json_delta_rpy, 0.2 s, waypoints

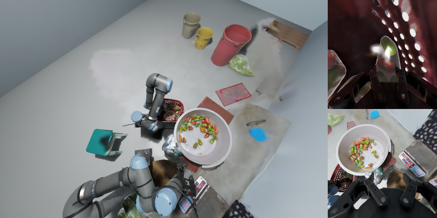R 371 -268 904, 45 -1 -89, 0 -100 0, 88. L 222 406 287, -15 10 -98, -71 68 18, 56. Camera 256 -32 1633, 2 30 -95, 100 -9 0

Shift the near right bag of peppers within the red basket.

{"left": {"position": {"x": -0.3, "y": -1.2, "z": -1.2}, "rotation": {"roll": -0.2, "pitch": 0.1, "yaw": -0.1}, "grip": 0.79}}
